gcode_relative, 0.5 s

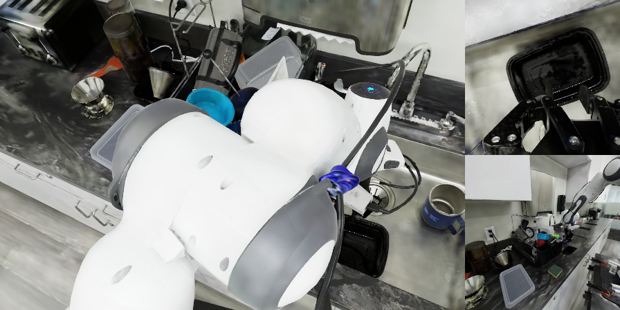R 448 -258 176, -26 -1 -97, 44 89 -12, 42. Camera 50 -221 1046, 48 26 -83, 27 -95 -14

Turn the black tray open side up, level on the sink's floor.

G91 G1 X18.4 Y-4.3 Z-29.4 A3.9 B-7.0 C44.4 S47.9
